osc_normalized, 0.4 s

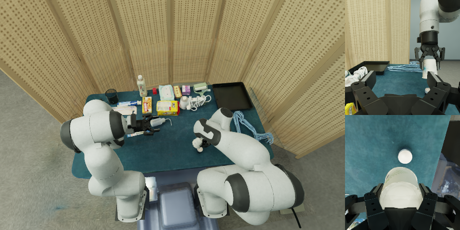R 277 -196 160, -3 28 -96, -99 -10 1, 59. L 377 67 232, 10 -99 0, -99 -10 0, 85. Camera -176 -2 1228, 52 -2 -85, -4 -100 0

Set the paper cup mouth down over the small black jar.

[-0.033, -0.040, -0.022, -0.269, -0.027, 0.005, -0.39, 0.000, 0.000, 0.000, 0.000, 0.000, 0.000, -1.00]
